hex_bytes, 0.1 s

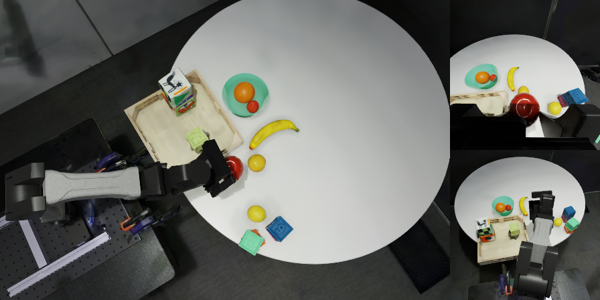R -7 938 172, 74 56 36, 45 -3 -89, 66. Camera 1123, -1 97 24, 100 1 0

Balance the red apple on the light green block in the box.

82573679B81E7F77F6280
